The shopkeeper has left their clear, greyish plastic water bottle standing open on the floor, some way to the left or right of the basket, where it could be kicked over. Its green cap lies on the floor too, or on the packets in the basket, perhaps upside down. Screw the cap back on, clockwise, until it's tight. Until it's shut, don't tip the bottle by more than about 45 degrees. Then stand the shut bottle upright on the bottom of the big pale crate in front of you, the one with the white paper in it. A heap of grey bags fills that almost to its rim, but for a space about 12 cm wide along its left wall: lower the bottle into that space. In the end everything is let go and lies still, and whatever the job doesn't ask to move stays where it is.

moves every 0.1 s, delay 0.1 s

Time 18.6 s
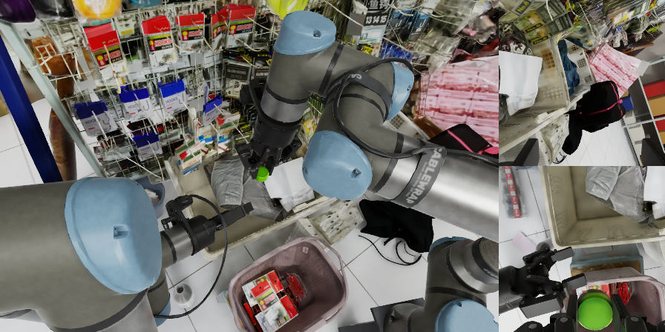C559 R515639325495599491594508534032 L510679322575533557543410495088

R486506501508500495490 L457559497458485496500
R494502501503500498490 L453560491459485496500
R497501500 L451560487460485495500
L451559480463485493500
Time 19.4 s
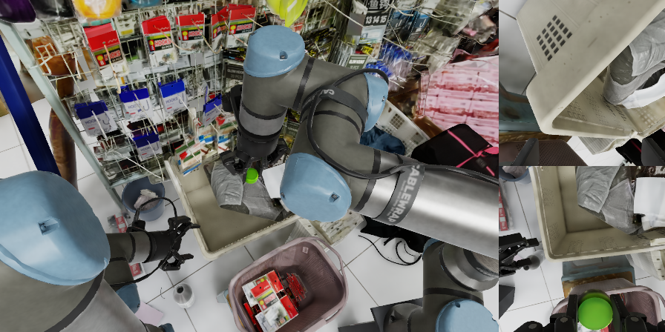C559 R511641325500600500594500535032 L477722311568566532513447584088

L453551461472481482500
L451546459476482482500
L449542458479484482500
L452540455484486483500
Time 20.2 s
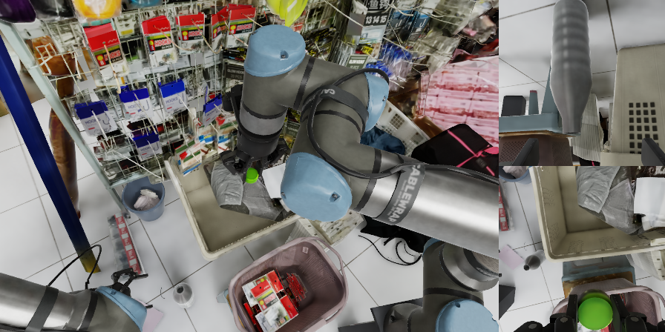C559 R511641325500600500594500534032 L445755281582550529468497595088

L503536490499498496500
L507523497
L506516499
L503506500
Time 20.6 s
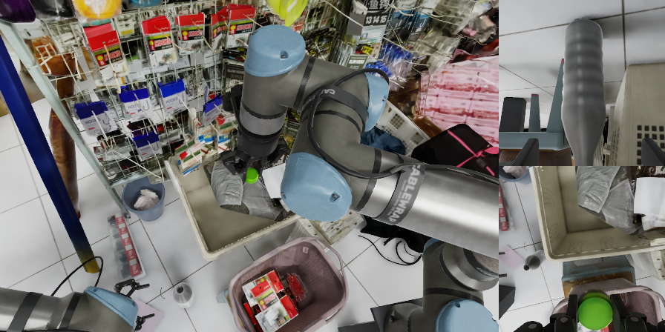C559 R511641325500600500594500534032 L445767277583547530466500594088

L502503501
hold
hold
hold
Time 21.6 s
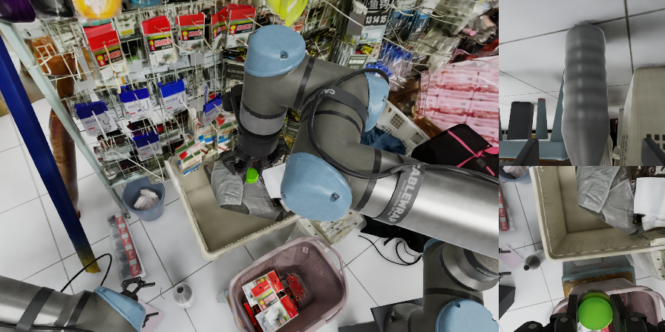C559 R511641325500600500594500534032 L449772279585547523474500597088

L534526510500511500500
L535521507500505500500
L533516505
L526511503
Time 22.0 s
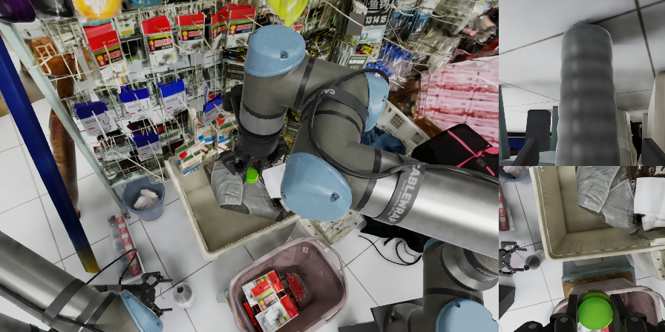C559 R511641325500600500594500534032 L460781283587547513486500599088

L523509502
L514506501
L510504500
L504502500
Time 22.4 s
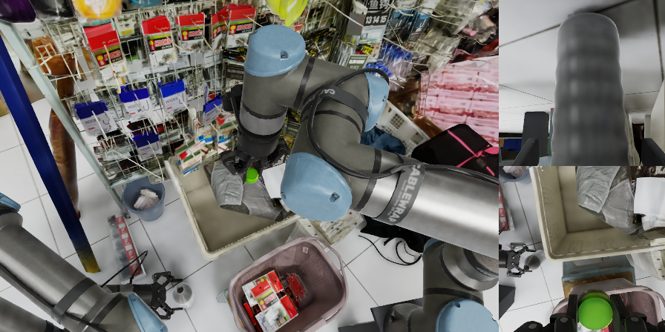C559 R511641325500600500594500534032 L467784284587547513486500599088

L503501500
hold
hold
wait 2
L501500499500500500460
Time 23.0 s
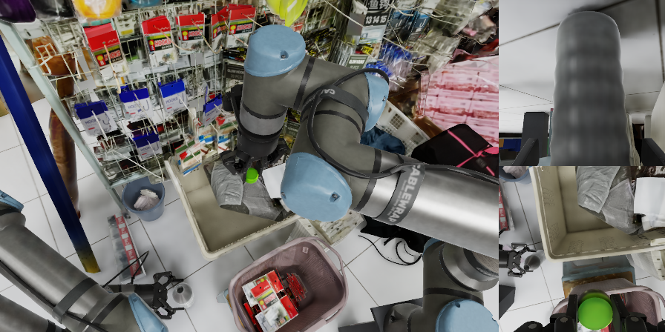C559 R511641325500600500594500534032 L468784284587547513486500599088

L500500500500500500460
L500500500500500500460
L500500500500500499460
L500500500500500500460
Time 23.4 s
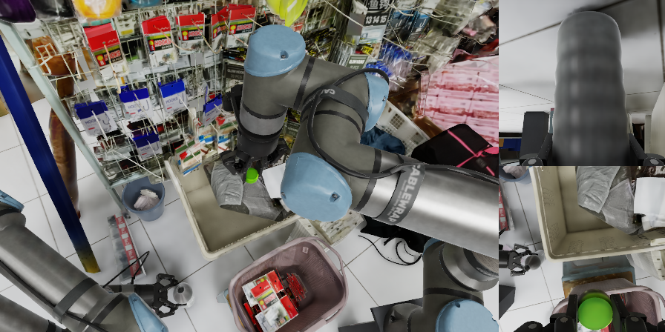C559 R511641325500600500594500534032 L468784284587547513486500599061

L500500500500500500460
L500500500500500500460
hold
hold
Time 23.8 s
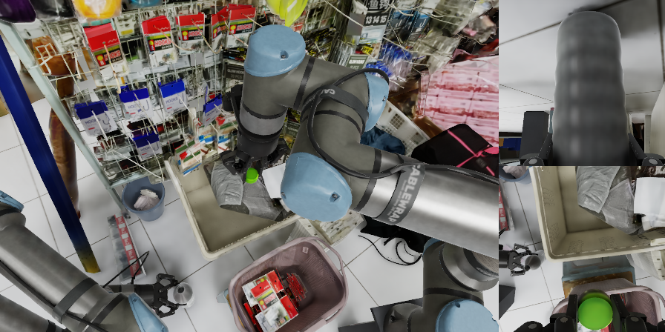C559 R511641325500600500594500534032 L468784284587547513486500599060

hold
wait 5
L499489500
L499478500
L500457501
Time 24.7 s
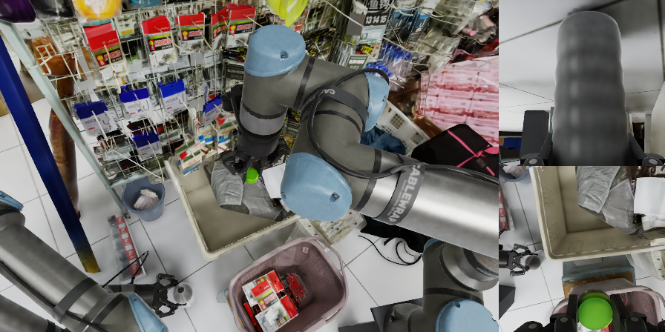C559 R511641325500600500594500534032 L468782284588547513486500599060

L500446502
L501431507
L501426511500499500490
L502422515500498501490
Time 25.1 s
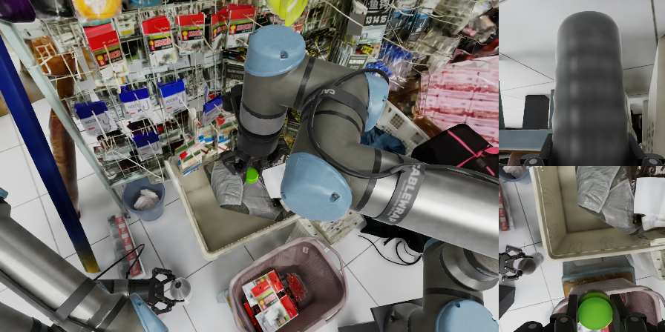C559 R511641325500600500594500534032 L468762285588546513486500599060

L502423516500497500490
L502424517
L502423517500498500490
L502423517500498501490
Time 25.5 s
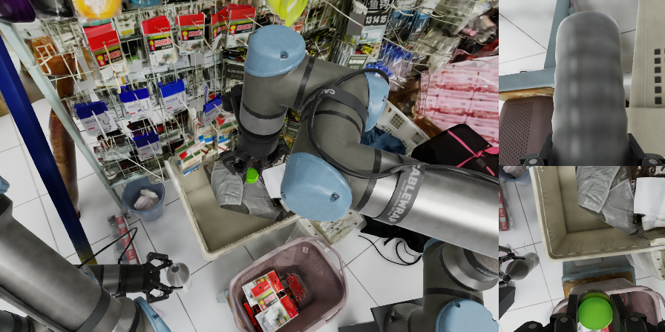C559 R511641325500600500594500534032 L468734291587546515483500599060

L502423517500497501490
L501424517
L501423517500497500490
L504425520
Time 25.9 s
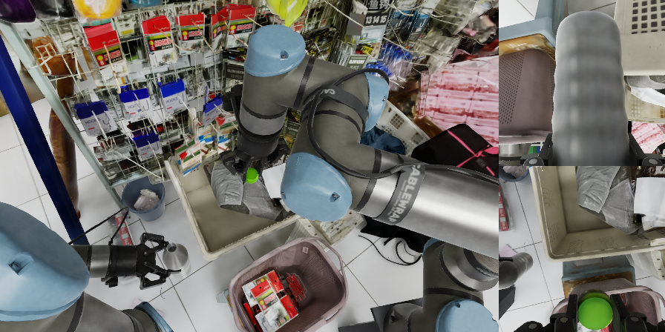C559 R511641325500600500594500534032 L469707297587547517480500598060

L508426523500496500490
L525445535501495500490
L539462544501493500490
L551486545500493500490
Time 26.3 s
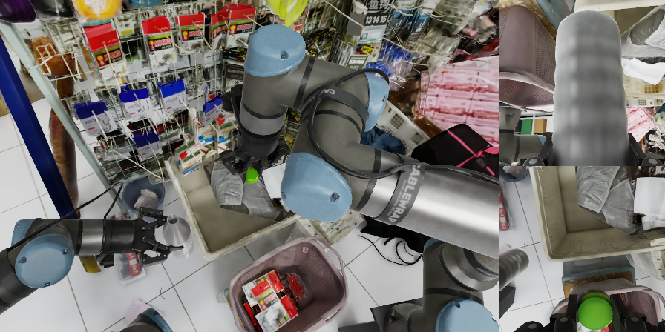C559 R511641325500600500594500534032 L474683307585547522475500597060

L550496541500493500490
L547506529500493500490
L543507523500494499490
L540508514499495499490
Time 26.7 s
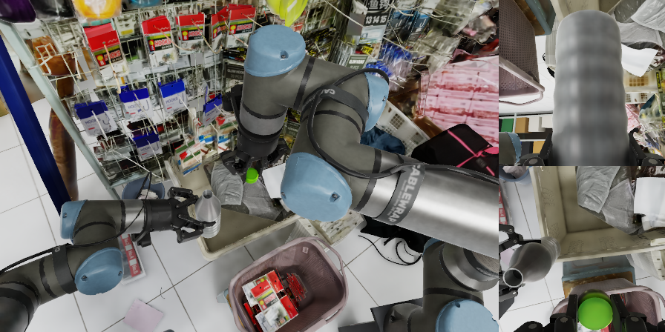C559 R511641325500600500594500534032 L491682321583547530466499594060

L539509512499495499490
L535509507500495500490
L531509506500496500490
L526507504500497500490
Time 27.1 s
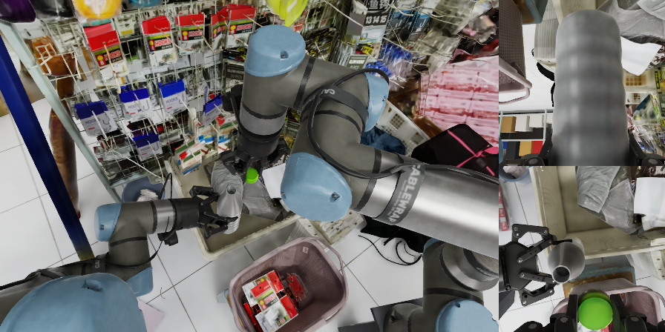C559 R511641325500600500594500534032 L505685325581547535460500592060

L523506504
L515503503500498500490
L511502502
L505500501
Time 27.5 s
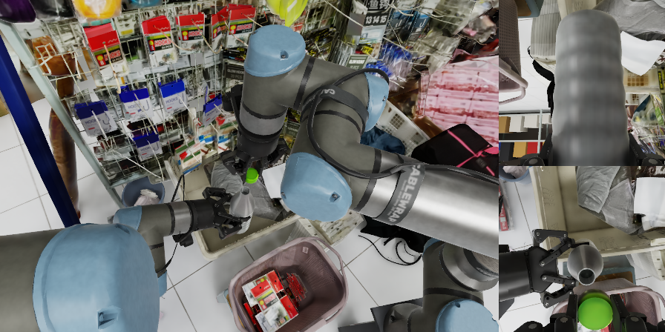C559 R511641325500600500594500534032 L512687326580547537458500591060

L503500500
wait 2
R500505501
R500511501
R499521501
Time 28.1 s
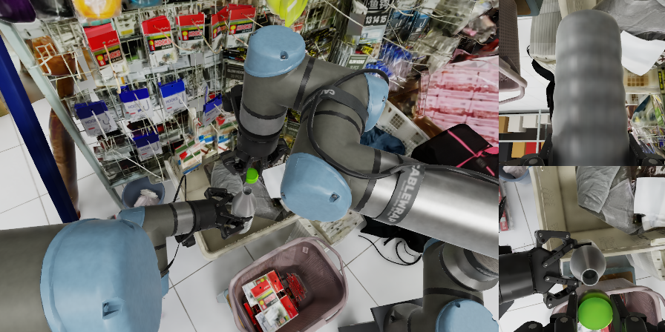C559 R511641325500600500594500534032 L513687326580547537458500591060

R499528501
R499531501
R499530501
R499525500
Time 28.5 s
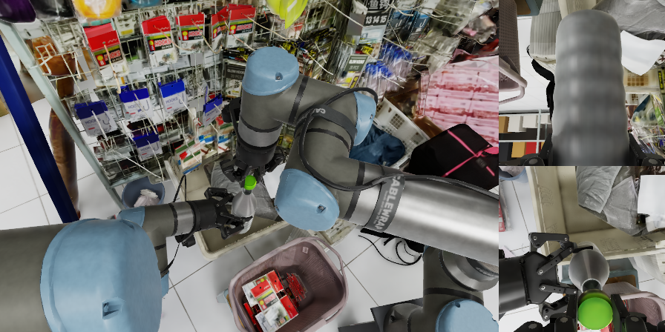C559 R511650326500600500594500534032 L513687326580547537458500591060

R500521500
R500514500
R500510500
R500506500
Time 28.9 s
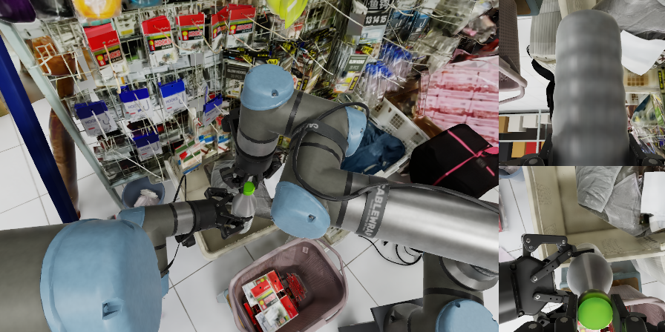C559 R511657326500600500594500534032 L513687326580547537458500591060

R500506500
R500505500
R499505500
R500504500
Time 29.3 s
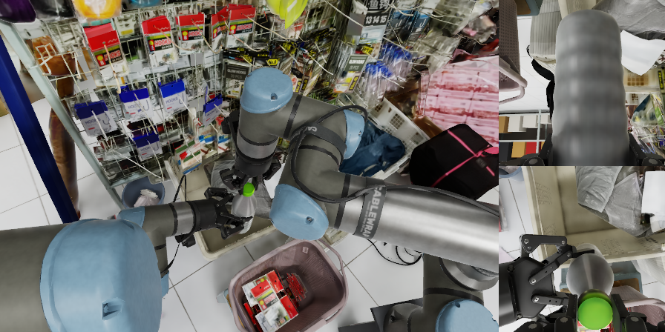C559 R511658326500600500594500534032 L513687326580547537458500591060

R500503500
R500502500
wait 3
R500502500
R500503500
R500504500
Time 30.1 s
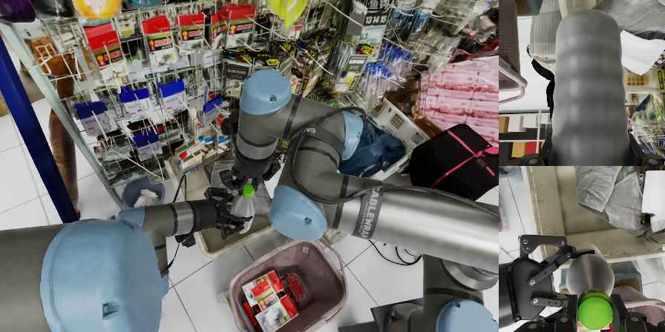C559 R511659326500600500594500534032 L513687326580547537458500591060

R500503500500508500490
R500503500500516500490
R500503500500522500490
R500503500500522500490
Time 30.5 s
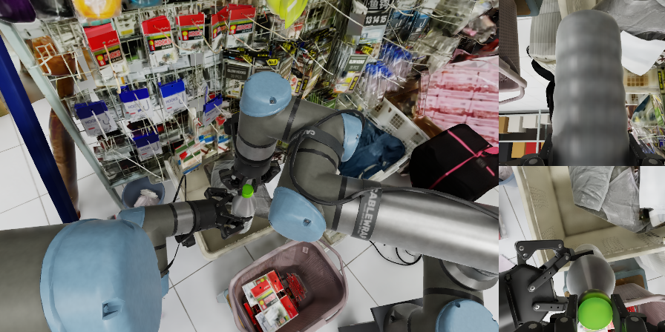C559 R511660326500600500597500523032 L513687326580547537458500591060

R500502500500522500490
R501501500500522500490
R501501500500522500490
R500501500500522500490
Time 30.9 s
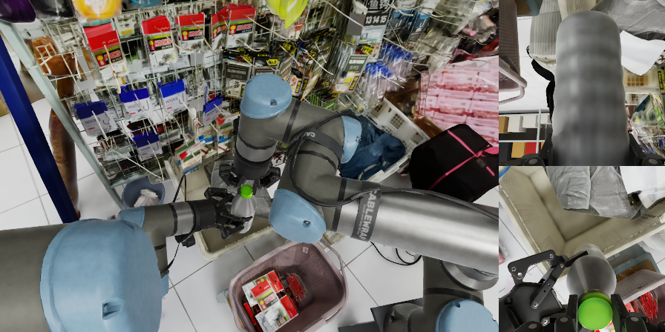C559 R511661326500600500600500495032 L513687326580547537458500591060

R500501500500523500490
R500501500500522500490
R500501500500522500490
R500501500500522500490
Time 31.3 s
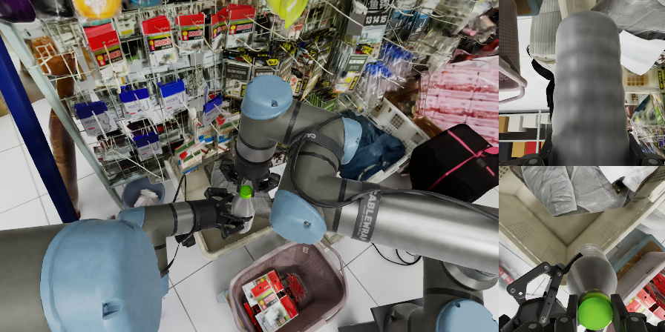C559 R511662326500600500595500468032 L513687326580547537458500591060

R500501500500522500490
R501502500500522500490
R501502500500522500490
R501502500500522500490
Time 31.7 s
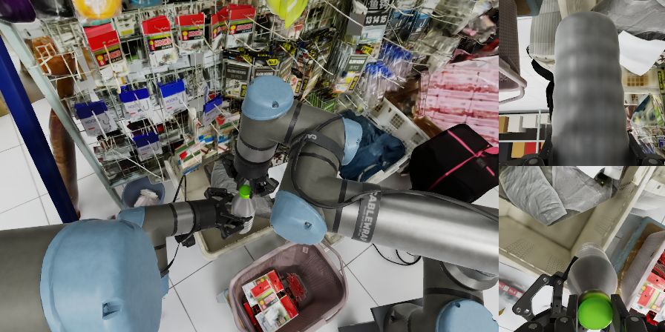C559 R511662326499600499582500443032 L513687326580547537458500591060

R501501500500522499490
R501501500500522499490
R501502500500523499490
R500502500500522500490
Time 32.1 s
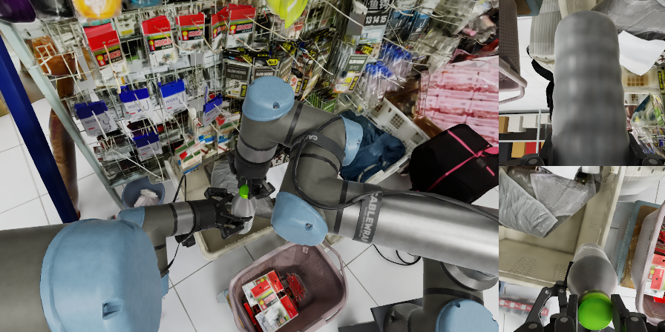C559 R511662326500600499563500423032 L513687326580547537458500591060

R500502500501522500490
R500502499501522500490
R500502499500522499490
R501502500500522499490
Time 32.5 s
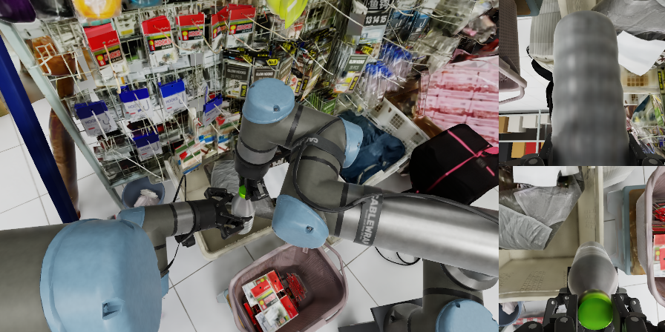C559 R511662326499600500539500408032 L513687326580547537458500591060

R501501500500522499490
R501502500500522500490
R501502500500522500490
R501502500500522500490
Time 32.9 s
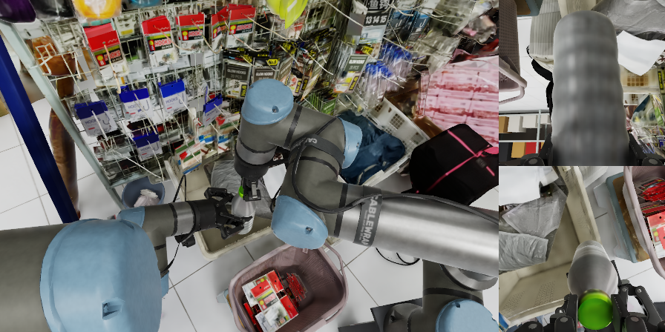C559 R510662326500600500513500401032 L513687326580547537458500591060

R501502500500523499490
R500500500500500500490
R500500500500500500490
R500499500500497500490
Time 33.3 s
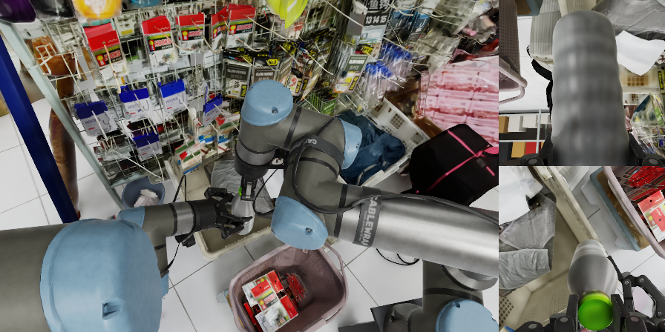C559 R511662326500600500497500400032 L513687326580547537458500591060

R501498500500507500490
R501497500
R501498500
R500498500
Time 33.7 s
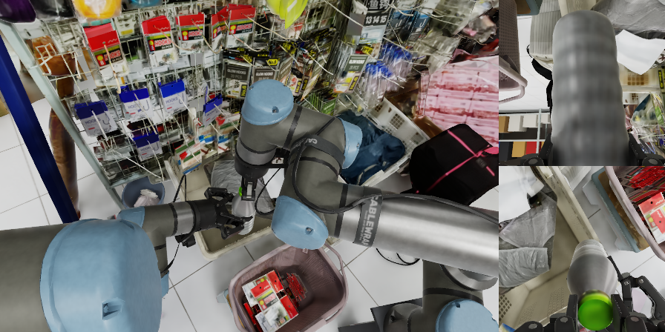C559 R511662326500600500495500400032 L513687326580547537458500591060

R500498500
R500498500500497500490
R500499500500494500490
R500499500500500500490
R499500500500509501490
R499501500500516501490
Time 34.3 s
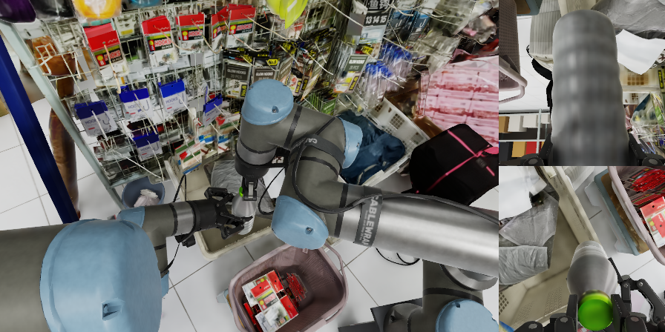C559 R511662326500600500497500400032 L513687326580547537458500591060

R499501500500517501490
R500500500500500500490
R500500500500500500490
hold
